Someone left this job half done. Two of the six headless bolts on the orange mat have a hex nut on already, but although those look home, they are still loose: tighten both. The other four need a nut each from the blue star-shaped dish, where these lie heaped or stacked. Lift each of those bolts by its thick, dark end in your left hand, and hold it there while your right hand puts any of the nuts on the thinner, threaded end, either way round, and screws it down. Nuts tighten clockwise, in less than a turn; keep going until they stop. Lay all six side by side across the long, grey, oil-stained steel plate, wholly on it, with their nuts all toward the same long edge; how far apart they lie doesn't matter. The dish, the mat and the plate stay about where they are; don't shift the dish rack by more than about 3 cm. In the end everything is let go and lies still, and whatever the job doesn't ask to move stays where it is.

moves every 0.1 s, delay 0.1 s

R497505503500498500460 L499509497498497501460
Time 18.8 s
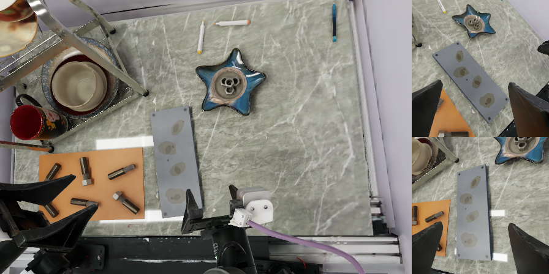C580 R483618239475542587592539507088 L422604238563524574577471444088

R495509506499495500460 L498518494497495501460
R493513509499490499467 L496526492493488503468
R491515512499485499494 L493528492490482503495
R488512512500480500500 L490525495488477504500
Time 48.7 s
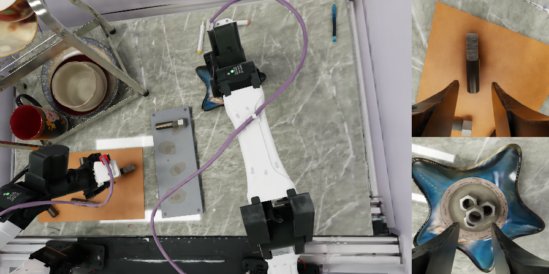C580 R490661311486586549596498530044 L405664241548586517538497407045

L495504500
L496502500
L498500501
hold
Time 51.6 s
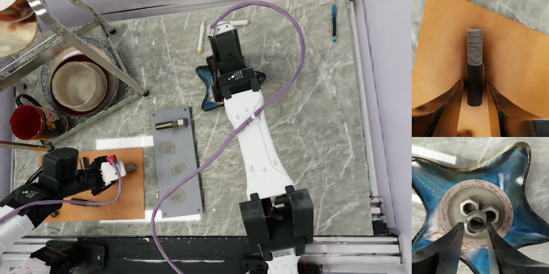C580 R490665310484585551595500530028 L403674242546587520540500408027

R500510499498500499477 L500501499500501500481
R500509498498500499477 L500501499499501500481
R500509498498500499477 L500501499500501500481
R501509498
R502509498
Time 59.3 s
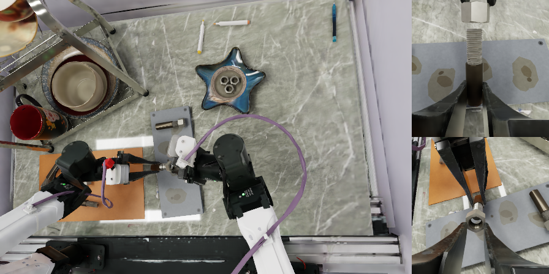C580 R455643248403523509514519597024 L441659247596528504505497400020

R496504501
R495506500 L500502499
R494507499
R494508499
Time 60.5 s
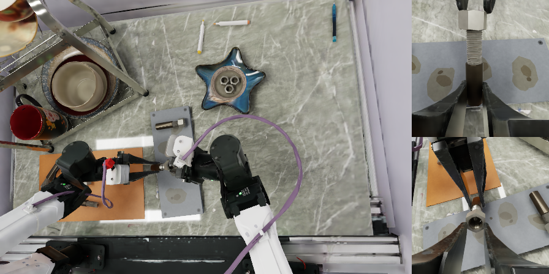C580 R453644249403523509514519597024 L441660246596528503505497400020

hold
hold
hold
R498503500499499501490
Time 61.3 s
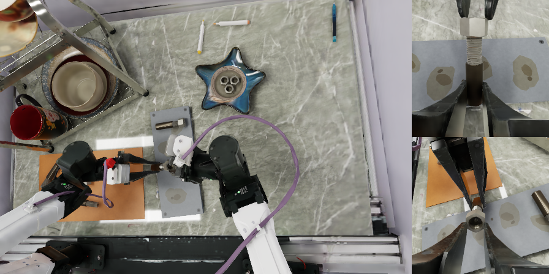C580 R452646248403522509513520597024 L441660246596529504505496400020

R495504500 L501498500
R497502500 L501498499
R498501500 L501498500
L501497500
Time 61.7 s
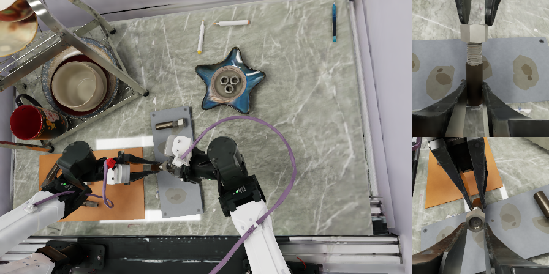C580 R451647248403522509513520597024 L441661246596529504505496400020

L500497500
R498500499500500500528 L501497500
R498500500500500500528 L501497500
R498500500500500500527 L501497500
L501497500
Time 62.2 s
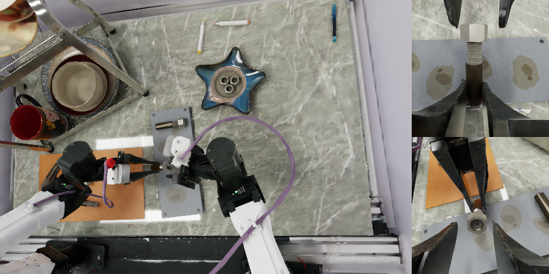C580 R450647248403521508513520597050 L441661246596529504505496400020

R502501501 L501497500
R502500501 L501497500
R502500501 L500498500
R502501501500499497500 L500498500
R501503500499499493500 L500498500
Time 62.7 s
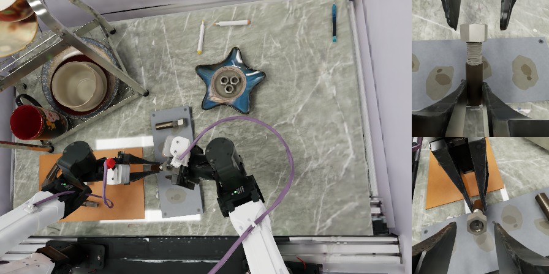C580 R450647248403522508513520597052 L441661246596529504505496400020

R500505500498497486500 L501498500
R498504501498496481500
R497505498498494477500 L500498501
R499510493496493474500 L500498501
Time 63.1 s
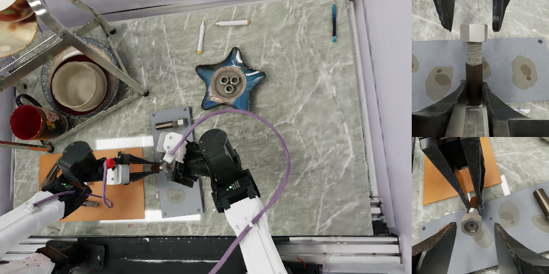C580 R449647250405532507514520597052 L441660246596528503505496400020

R503517489494493472500 L500498501
R505521488493493471500
R507521487492493471500
R507518487493493471500
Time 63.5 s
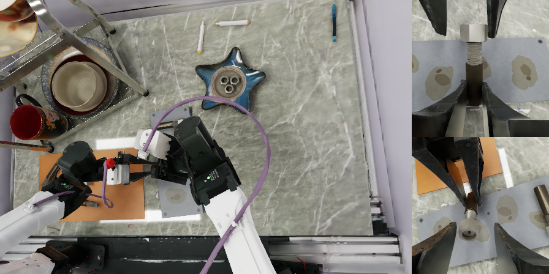C580 R447649250415552502513518597052 L441660246596528503505496400020

R508513488510482478494
R509509489527470486494
R510505489540459492495
R507500493548453497500
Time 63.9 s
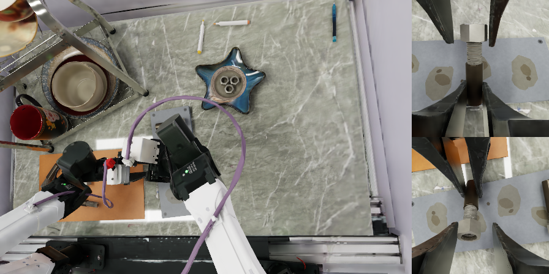C580 R447654249427568496501507600046 L441660246596528503505496400020

R505493494552449499500
R501487497555447502500
R498485500543460503500
R497486501529473503500
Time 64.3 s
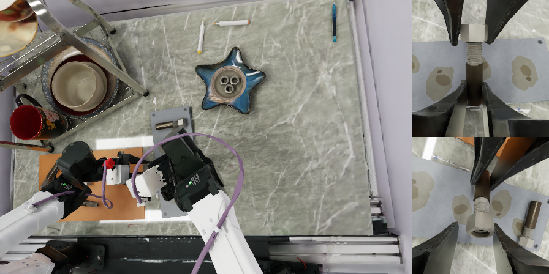C580 R450656247430571494460467585046 L441660246596528503505496400020

R496487501517484502500
R496488499510491502500
R497489498507494502500
R497489497505496502500
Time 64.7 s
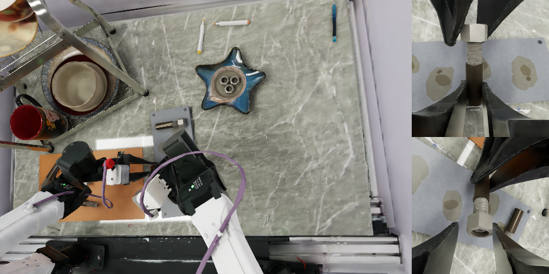C580 R450656248429571494448454572046 L441660246596528503505496400020

R498490497503497501500
R499493497
R500497498
R501500498
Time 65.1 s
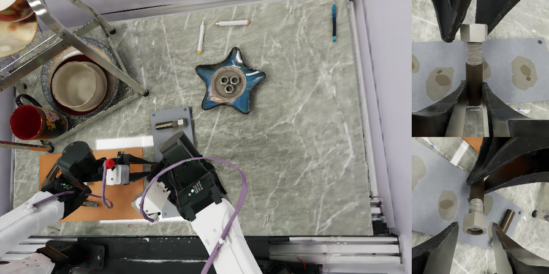C580 R449653248428570496446449568046 L441660246596528503505496400020

R501501498
R500500498
hold
hold
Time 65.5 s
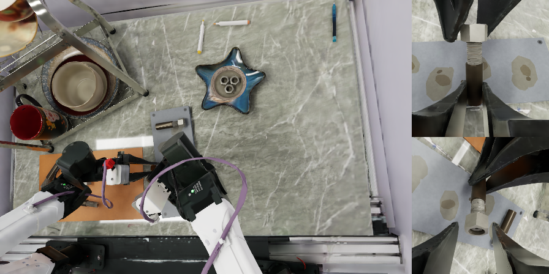C580 R449653247429570495446450568046 L441660246596528503505496400020

hold
hold
R499498501
R499498501
hold
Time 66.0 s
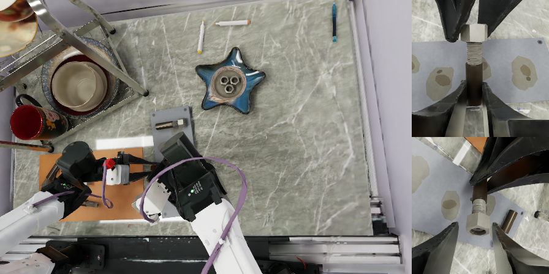C580 R449653247429570494446451568046 L441660246596528503505496400020

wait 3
R498499500500500501500
R497497500500500502500
R497497500
R497497500
R497497500
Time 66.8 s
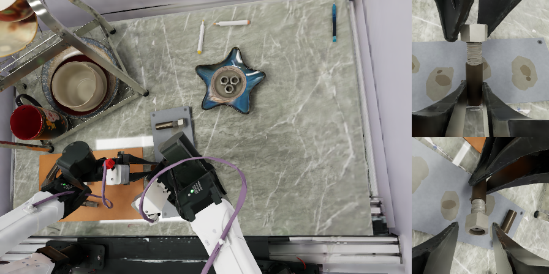C580 R449653247429570495446451568046 L441660246596528503505496400020

R497497500
R498498500501500502460
R498498501501500502460
R499498501501500501466
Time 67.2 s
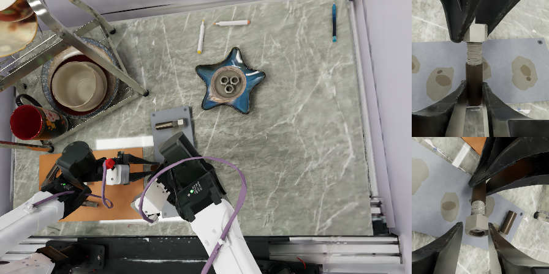C580 R449653247428570494447451569030 L441660246596528503504496400020

R500500500500500501476
R500500500500500500476
R500500500500500500476
R498501500
R496503499
R495505500
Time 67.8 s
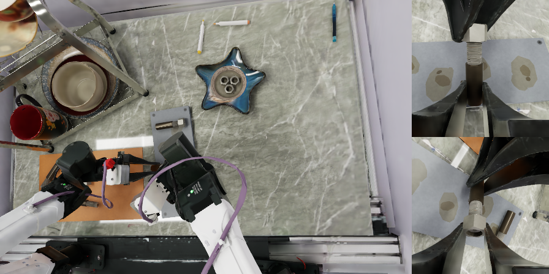C580 R448652247428569495447450569025 L441660246596528503504496400020

R493506500
R493506500498501500490
R493506500496503500490
R493506500492507500490
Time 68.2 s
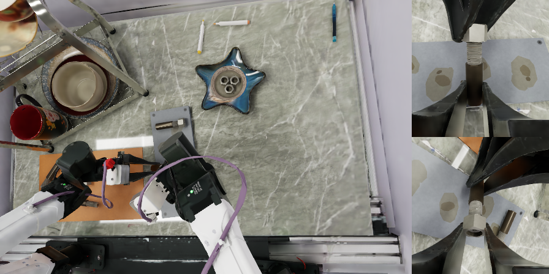C580 R448652247428569495448451570025 L441660246596528503504496400020

R493506500488511500490
R493506500480518500490
R493506500474523499490
R493506500461534499490
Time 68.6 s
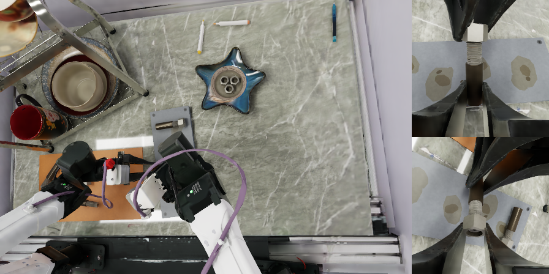C580 R448653247428569496457460581025 L441660246596528503504496400020

R493506500451543499490
R493505499444550499490
R494505499440554500490
R494505498438556500490
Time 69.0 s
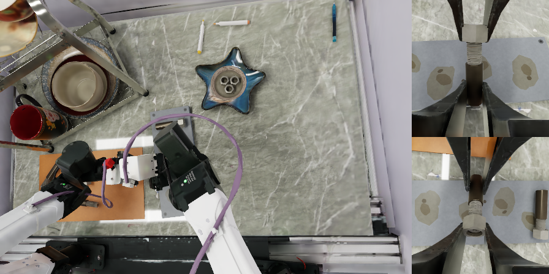C580 R448653247428570496493498600025 L441660246596528504505497400020

R495504498436558500490
R496504498435558500490
R497503499435559499490
R497503499443551499490
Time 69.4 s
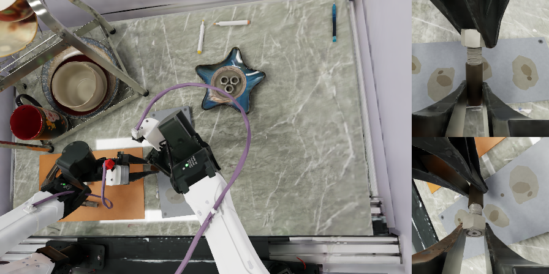C580 R448653247428569497543549576025 L441660246596528503504498400020

R496503500451543499490
R496504500458536500490
R496504500462533500490
R496505500463531500490
